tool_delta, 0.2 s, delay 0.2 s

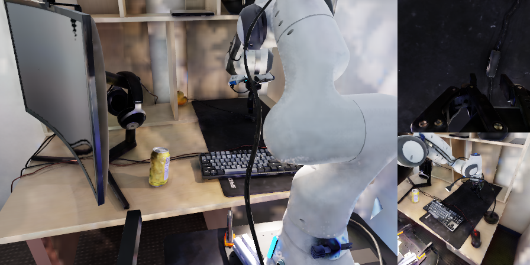R 252 495 1158, 4 99 15, 33 -16 93, 39. Camera 579, 0 47 88, 100 0 0

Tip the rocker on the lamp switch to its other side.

R503519513495504513500
